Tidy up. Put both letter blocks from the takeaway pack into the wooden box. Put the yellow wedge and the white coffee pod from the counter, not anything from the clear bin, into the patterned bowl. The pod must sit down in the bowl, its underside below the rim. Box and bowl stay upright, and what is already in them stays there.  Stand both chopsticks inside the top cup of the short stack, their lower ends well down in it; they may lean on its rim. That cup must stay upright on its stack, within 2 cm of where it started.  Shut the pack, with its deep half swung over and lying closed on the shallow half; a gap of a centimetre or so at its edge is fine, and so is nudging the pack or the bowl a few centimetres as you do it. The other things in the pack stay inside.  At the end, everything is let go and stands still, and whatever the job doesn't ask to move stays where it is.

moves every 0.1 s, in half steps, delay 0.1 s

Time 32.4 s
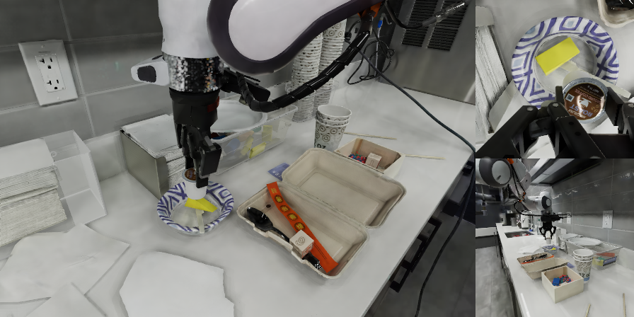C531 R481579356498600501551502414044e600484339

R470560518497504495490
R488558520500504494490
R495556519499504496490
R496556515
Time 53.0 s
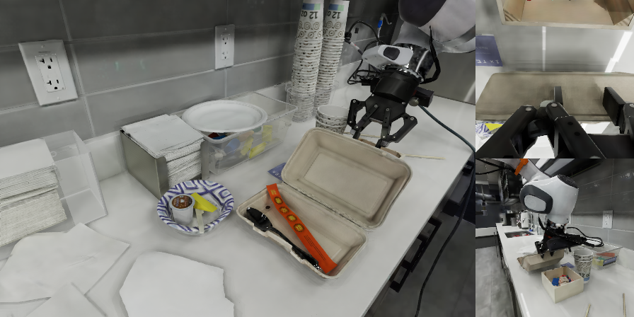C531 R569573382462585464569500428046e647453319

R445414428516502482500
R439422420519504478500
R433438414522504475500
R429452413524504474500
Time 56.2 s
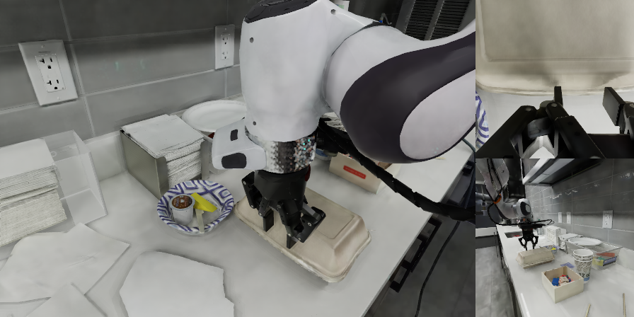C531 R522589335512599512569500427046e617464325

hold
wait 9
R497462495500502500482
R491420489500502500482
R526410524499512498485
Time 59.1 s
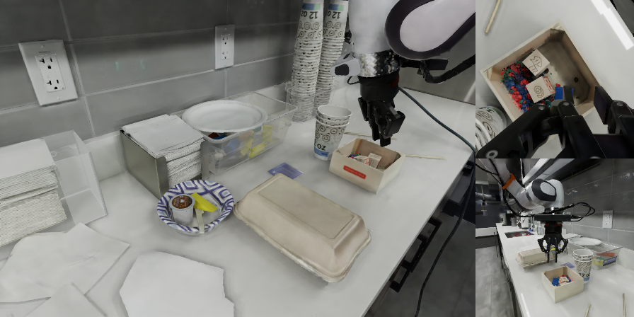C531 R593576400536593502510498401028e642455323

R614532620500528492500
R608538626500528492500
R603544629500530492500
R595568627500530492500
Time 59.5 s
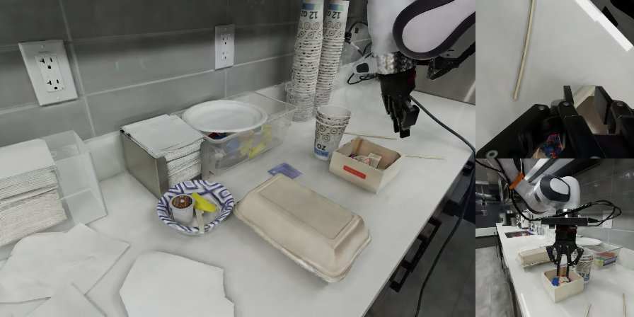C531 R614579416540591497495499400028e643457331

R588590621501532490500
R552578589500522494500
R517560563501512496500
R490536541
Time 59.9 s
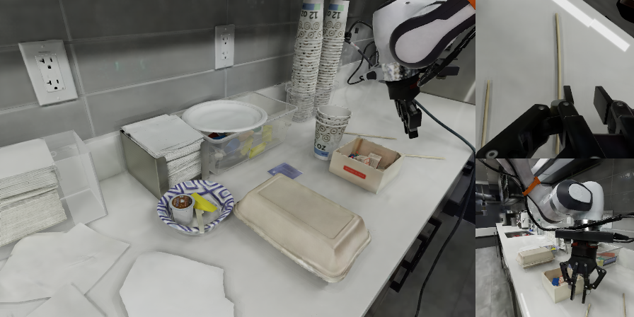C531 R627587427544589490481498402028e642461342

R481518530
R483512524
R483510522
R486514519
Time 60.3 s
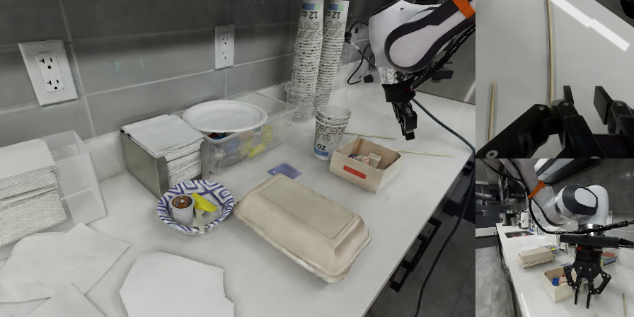C531 R626588429544589491481499402028e640463345

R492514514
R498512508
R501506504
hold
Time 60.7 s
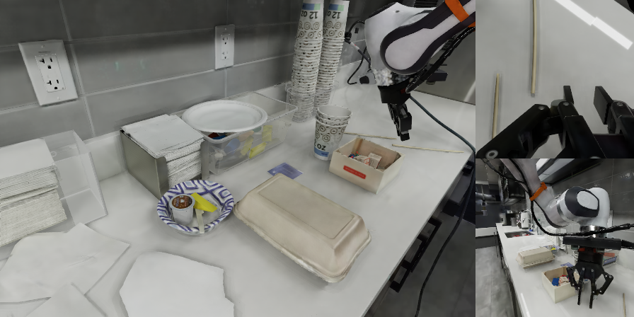C531 R624590431543590492481500402028e640464346

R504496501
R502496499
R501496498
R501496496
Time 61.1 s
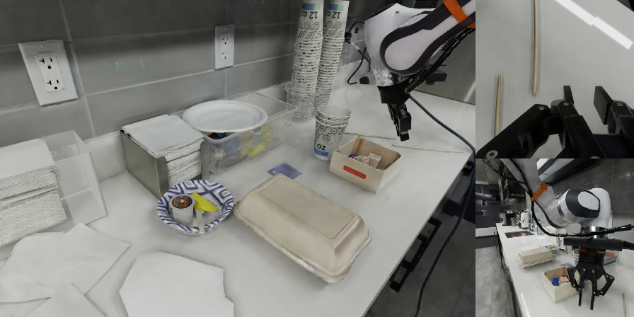C531 R625590431544590492481500402028e640464347

R501496496
R501496496
R501496496
R501496496
R501496496
R532492511
R563490526
R602494543
R627502557
R609526549
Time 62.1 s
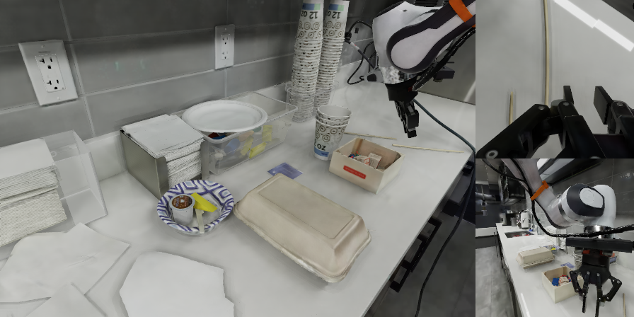C531 R636589436544589492480501402028e642464347

R579550537
R536568521
R507578510498496501500
R496570505
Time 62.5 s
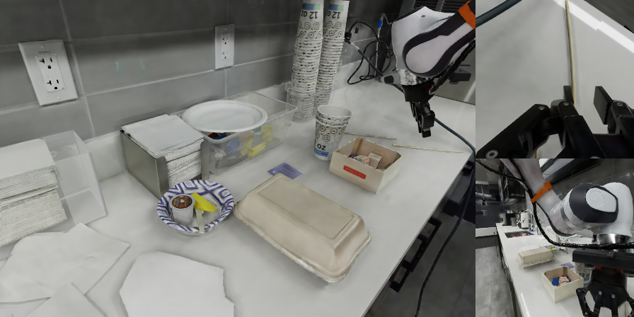C531 R646594440543590492480501402028e644466351

R497558503
R499542504
R501534504
R501528504
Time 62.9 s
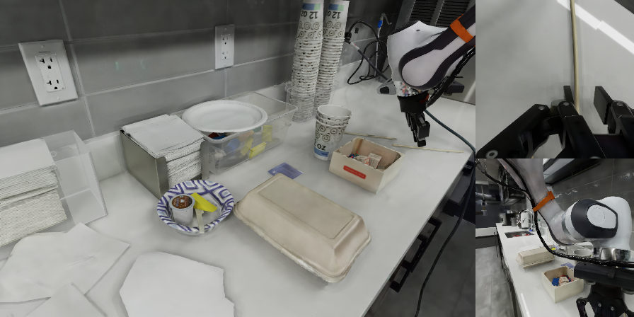C531 R646600440543590492482500402028e643468354

R503526505
R503524505
R503520505
R503518505
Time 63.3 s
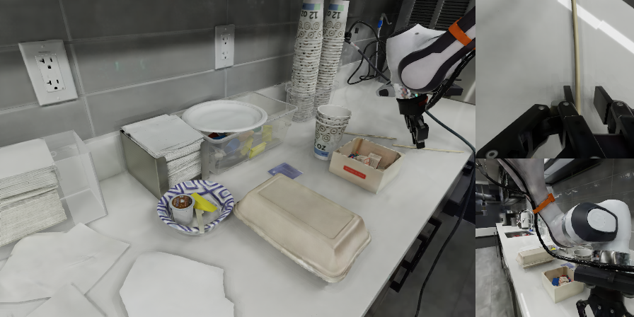C531 R646602440543590492482500402028e643469355

R503516505
R503514505
R503514505
R501510504
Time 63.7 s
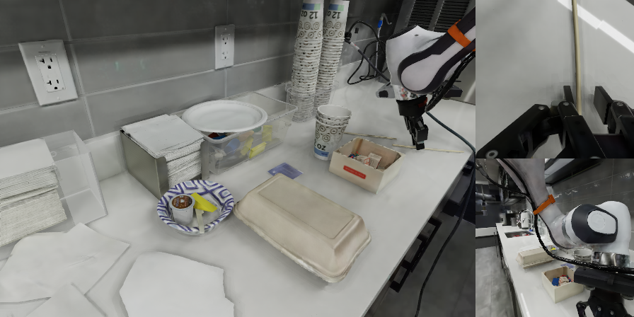C531 R646603440543590492482500402028e643469355

R501506504
R499500504
hold
hold
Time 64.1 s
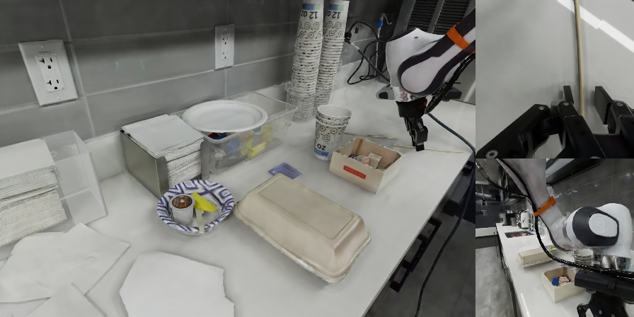C531 R646604441543590492481501402028e643470356

hold
hold
hold
hold
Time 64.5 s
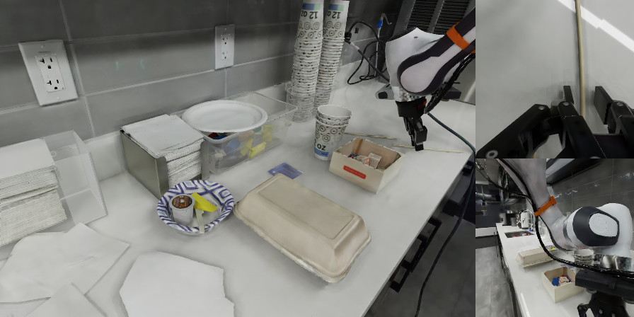C531 R646604441543590492481500402028e643470356

hold
R501500498498500499472
R501500498498500499472
R501500498498500499475
R501500496498500499486
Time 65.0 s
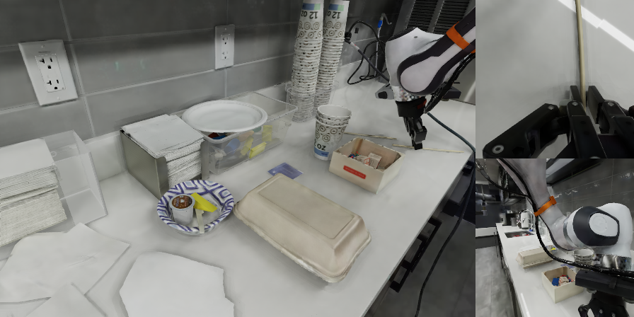C531 R646604441543590492481501402005e643470356

R501500496498500499495
R501500496498500499495
R501500496498500499495
hold
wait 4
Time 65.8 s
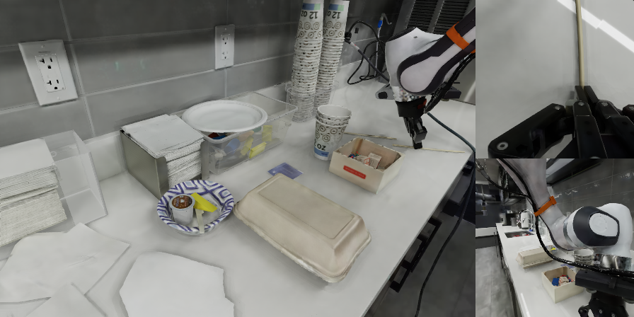C531 R646604441543590492481500402005e643470356

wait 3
R488462497501500504495
R479424494502500509495
R441388479504500530495
R410362466509502548495
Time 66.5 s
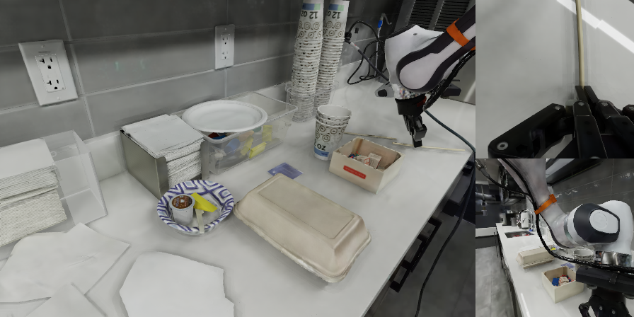C531 R643599441540591492481499402005e644467352

R389350450512502562495
R386352434513502566495
R385358428514500566495
R387368429516502567495
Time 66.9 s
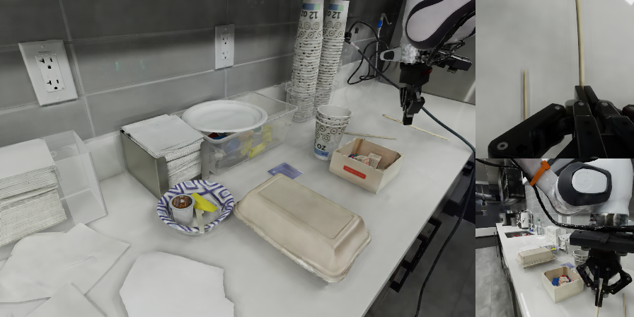C531 R624578437509599494480496402005e648459338

R388372433518502568495
R389376437520504568495
R390378440521504566495
R390378442521506566495
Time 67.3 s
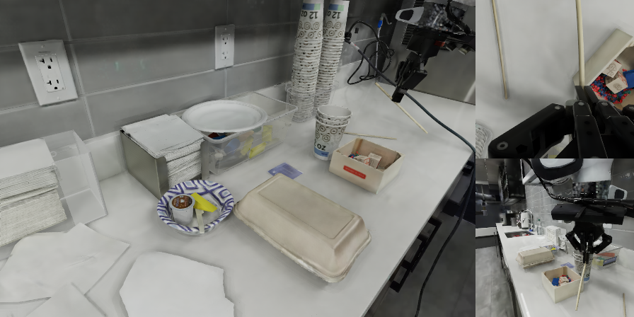C531 R604558429473596499480493402005e651453322

R387378443521506566495
R391378446521506566495
R397386458519508564495
R402396472517508563495
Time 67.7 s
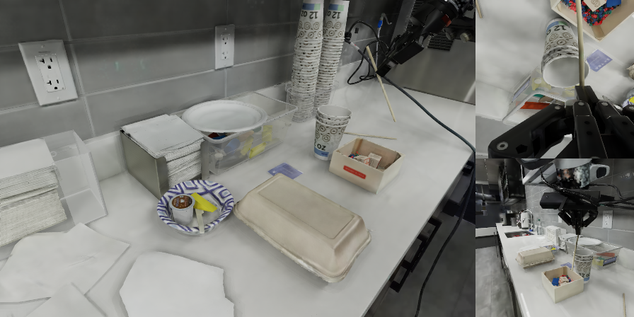C531 R584539422442581505482493402005e655452310

R410420502517510557495
R415438528515510550495
R434478542511508541495
R447510549510508532495
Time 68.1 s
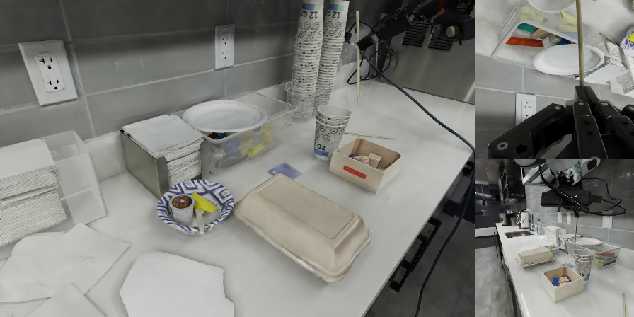C531 R568527421421561510482493402005e656452308

R472544546507508519495
R491568539506508510495
R500578529504506501495
R504580524504506495495
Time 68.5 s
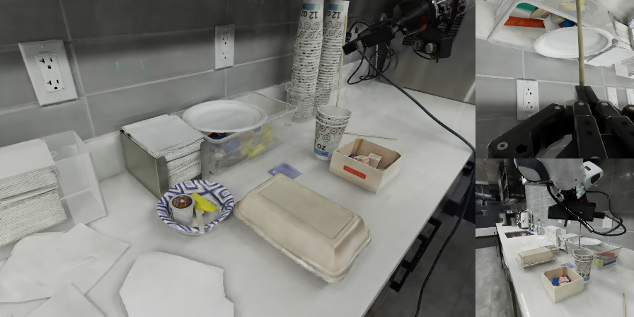C531 R564534425416553511483493402005e653452314

R503580519503508490495
R499580516501508488495
R496580515502508486495
R496580515502506484495
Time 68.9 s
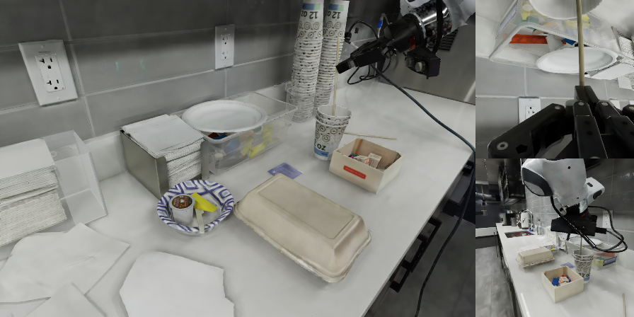C531 R563545426419557510482492402005e650453320

R494582515503506482495
R493582517503506482495
R497558518504506487495
R501536519503506490495
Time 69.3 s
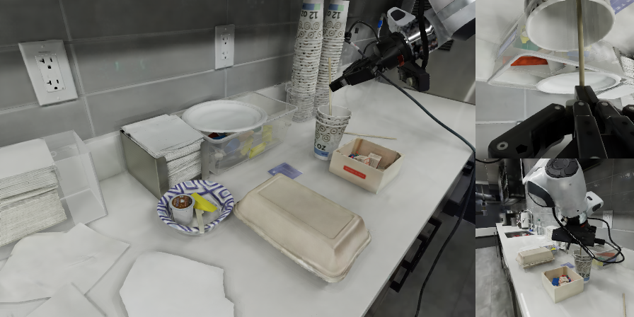C531 R561556425423563509482492402005e647454325

R505516518504506495495
R510506517505506495495
R510502515505506495495
R510504515505506495495
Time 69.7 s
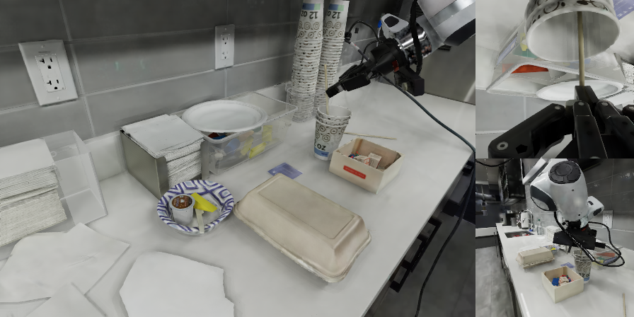C531 R561558426423564510481493402005e646455327

R507504510505504497495
R505502505
R504502501
hold
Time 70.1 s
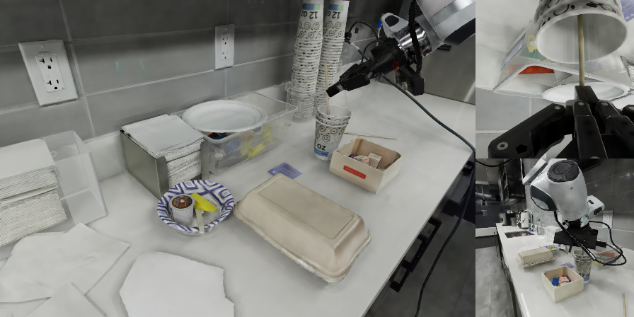C531 R562558428425565512480495402005e646455327

hold
hold
hold
R501502496
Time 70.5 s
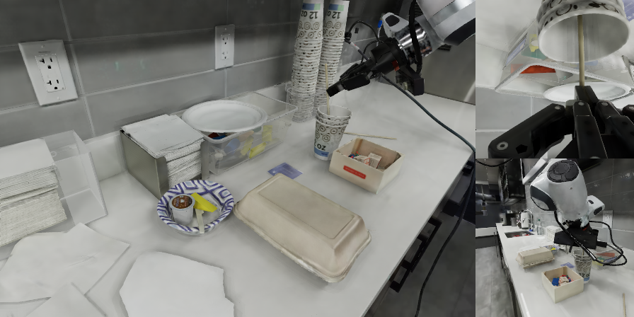C531 R562558428424564513479495402005e646455327

R501502496
R501502496
hold
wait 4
R500498500500500500523
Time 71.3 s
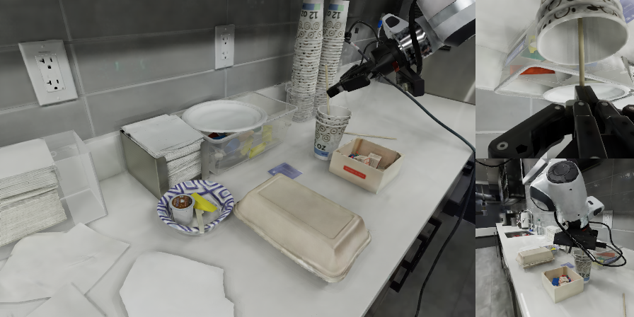C531 R562559428424564513479495402005e646455327

R500498500500500500523
R500498500500500500521
R500498500500500500511
hold
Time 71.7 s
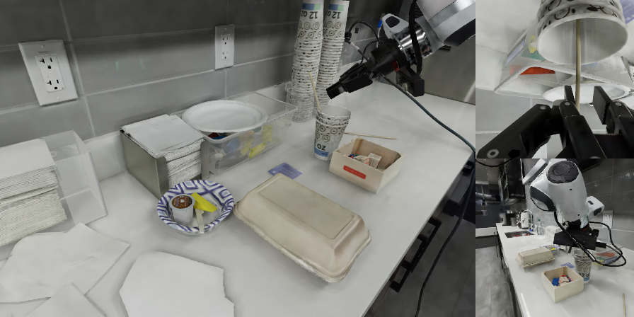C531 R562559428424564513479495402028e646455327

hold
hold
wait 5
R530474498499500496500
R557450495498500491500
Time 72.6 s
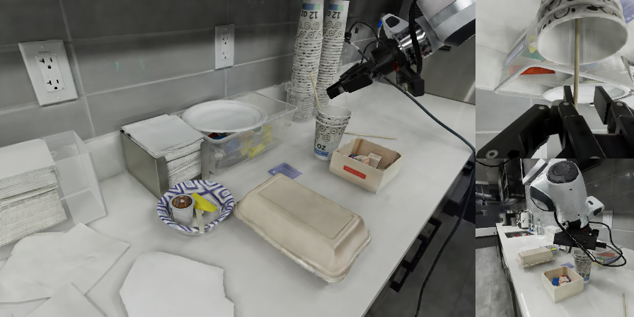C531 R562558428425564513479495402028e646455326

R584472520494500469500
R597500540487500451500
R594538556482502439500
R583566573482502432500
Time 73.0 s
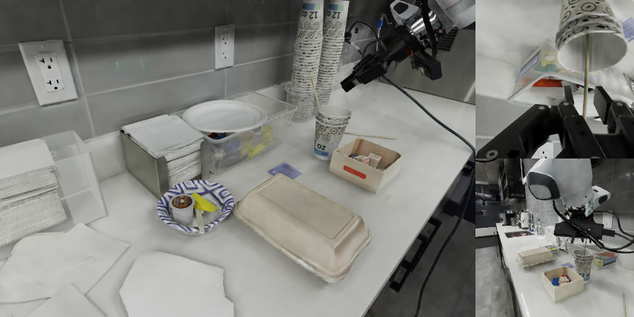C531 R576555433440579512479499402028e648454325

R574588583480502430500
R569602592479502428500
R570608599477502427500
R571610603478504425500
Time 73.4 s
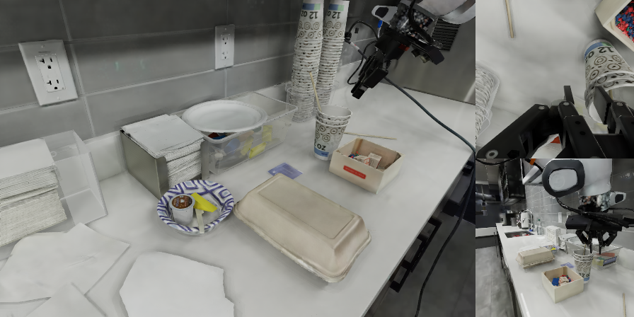C531 R587566442472596506479500402028e643459335

R571608603480504426500
R569608603482504424500
R566606598484504425500
R563606595484506425500
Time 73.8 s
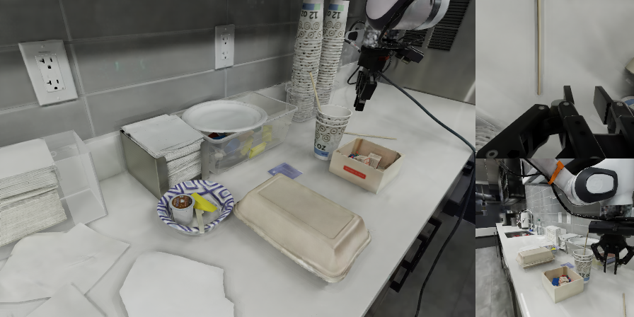C531 R597580454507600498480499402028e633469351

R544578573489506445500
R528548554494506463500
R519522535498506479500
R519502522498506485500
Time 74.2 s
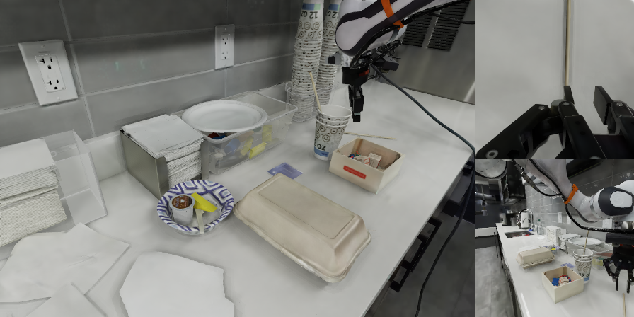C531 R601591461526596494480500402028e625481361

R520494512499506489500
R521496508499506489500
R515504504498504491500
R510510503497504495500
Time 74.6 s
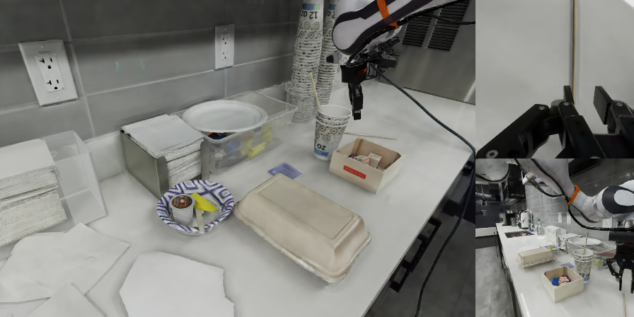C531 R603589463529595494478500403028e624483362

R504512501
R502508501
hold
hold
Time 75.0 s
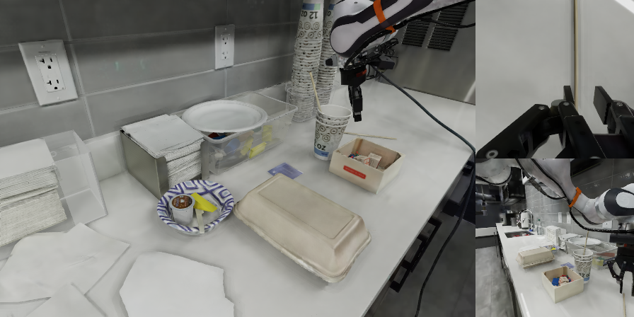C531 R603591463531595492477500403028e623485363

R501494498
R501496498
R501496496
R501498496
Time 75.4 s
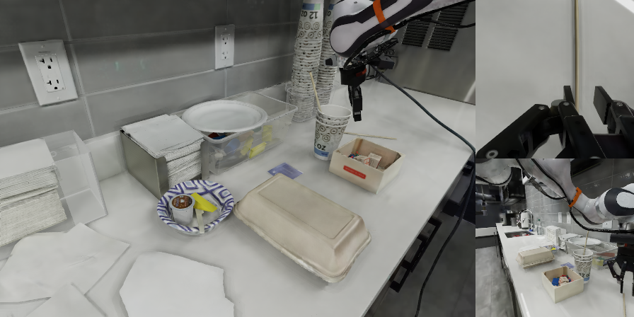C531 R603591463531595492476500403028e623485363

R499498496
R499498496
R499498496
R497498495
R498520493
R496540491
R498556493
R497568497
R497566503
R496558507
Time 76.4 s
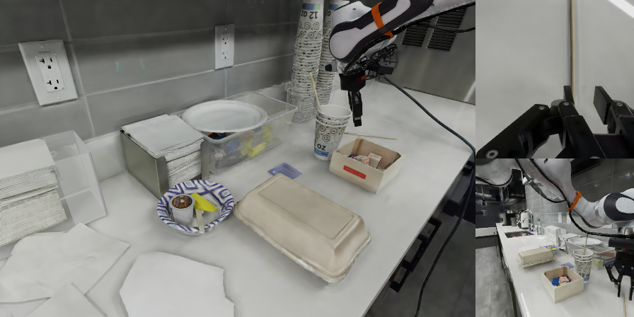C531 R604596461532594490477498403028e623486364

R493546509505500504500
R493538510505500504500
R493532510505500504500
R493532509505500504500
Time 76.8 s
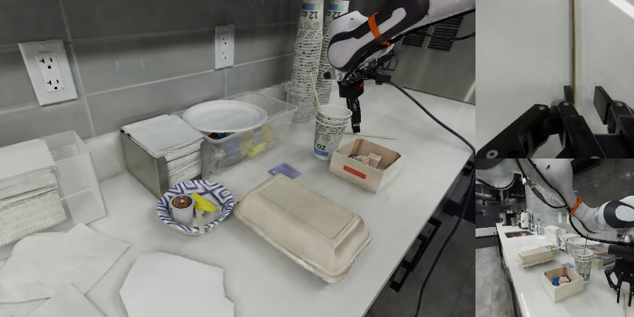C531 R604600461532594490477498403028e622488365

R493528509505500504500
R493524509505500504500
R493522509505500504500
R493520509505500504500
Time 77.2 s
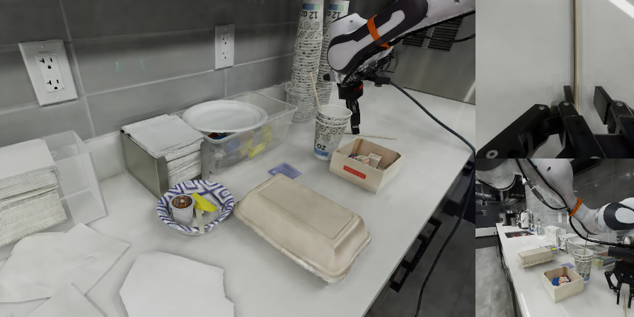C531 R603602461531595491477498403028e622489366

R496518507
R499512504
R499506502
hold
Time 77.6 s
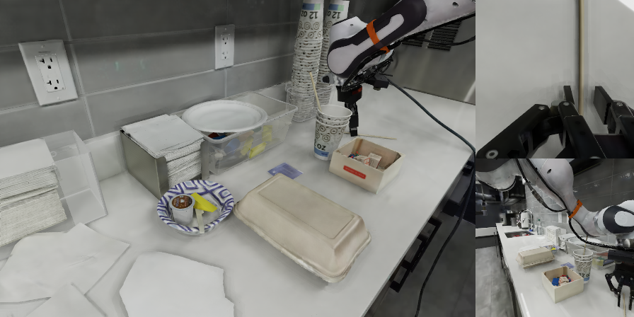C531 R603604462530595493477500403028e622489366

hold
hold
R501502498500500500472
R501502498500500500472
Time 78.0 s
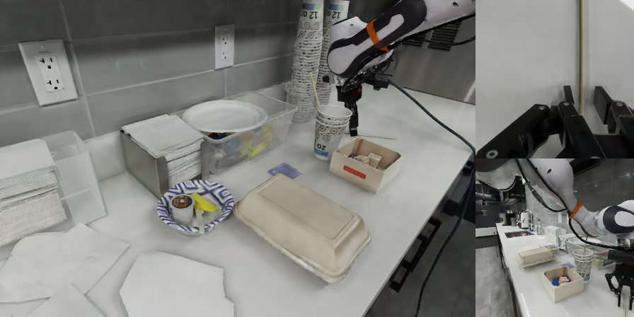C531 R603604462530595493477500403024e622489366

R501502498500500500476
R501502498500500500486
R501502498500500500495
R501502498500500500495
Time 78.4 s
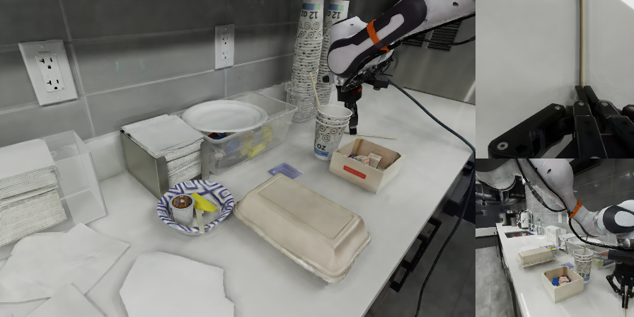C531 R603604462530595493477500403005e623487365

R501502498500500500495
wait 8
R496464491501502502495
R492428485502502507495
R475392462508504523495
R459362440512506539495
R450342413516506554495
R448334392516506561495
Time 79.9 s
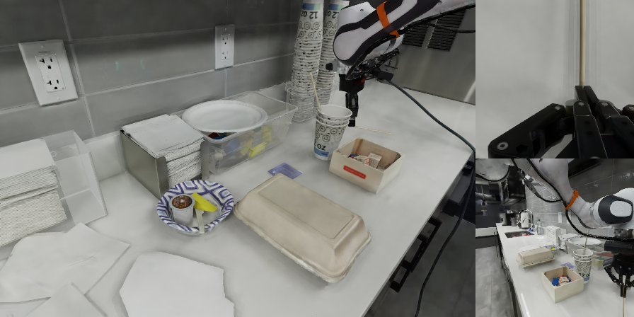C531 R596591460516599498473502404005e628478358

R451332378517504563495
R451334372519504564495
R451338372521504564495
R453342372521504564495
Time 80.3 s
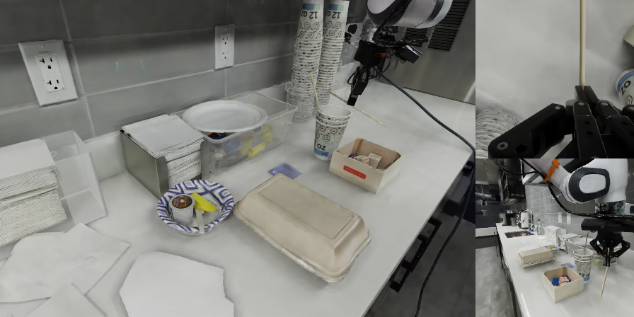C531 R586568446482598508467502406005e640461339

R454344375523502565495
R453344379524502563495
R448350398526502563495
R439358414526502563495
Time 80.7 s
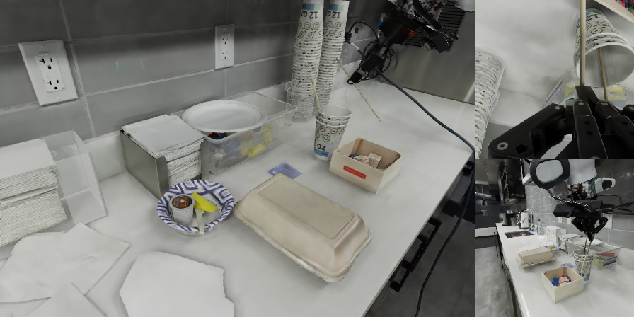C531 R577546432451585520462499408005e651453319

R428380459524502555495
R420400498520500547495
R420436531516498538495
R420464554516496532495
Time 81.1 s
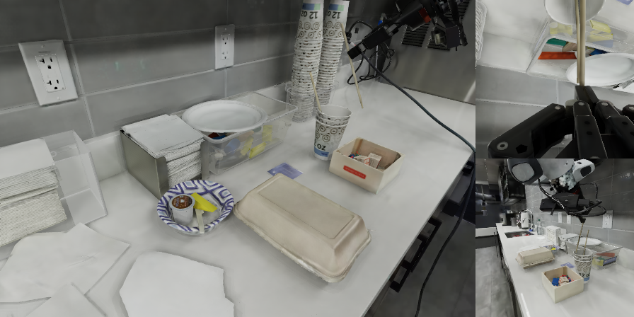C531 R567532427432567530458497409005e657452310

R438502551513496520495
R454528545511494512495
R466544532509492505495
R472546525508492502495
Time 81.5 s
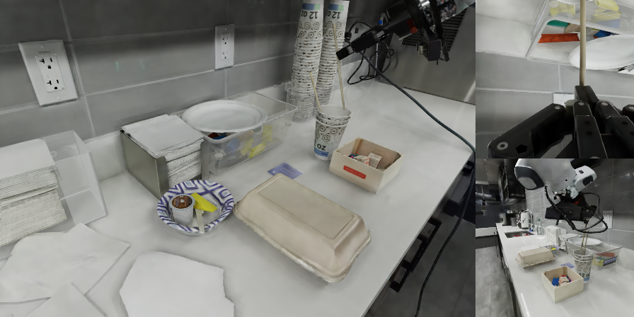C531 R564539431428561532457496410005e654452315

R473544521510492503495
R474544520509492505495
R475544516509492505495
R477546516509492505495
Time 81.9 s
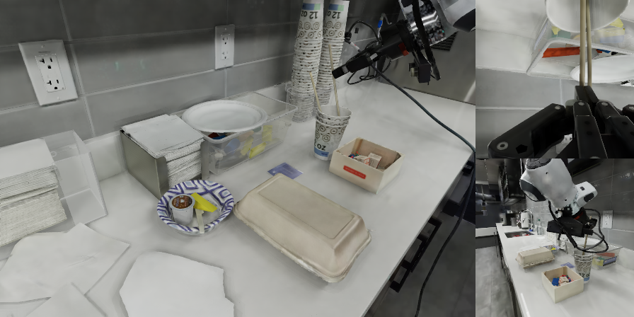C531 R564550431428561532457496410005e649453320

R475548514509492505495
R476548512509492505495
R472524511507492504495
R470500510507490506495
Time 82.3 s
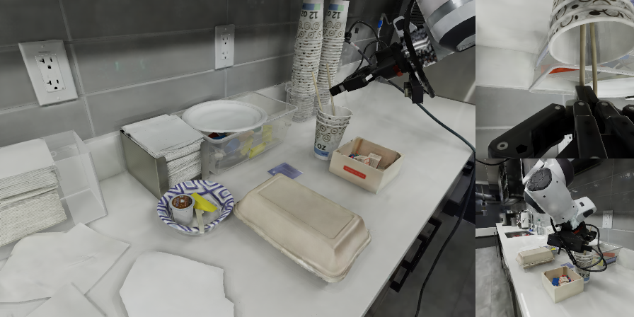C531 R565561431429562532456496410005e646454324

R468478512509490507495
R467468514510490509495
R467468514510490509495
R467468514508490508495
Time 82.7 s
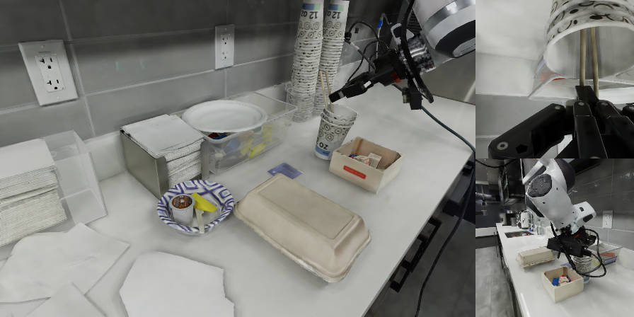C531 R565562431429562532457497410005e644455325

R471470515506492508495
R480478513505494505495
R487490509
R495500505
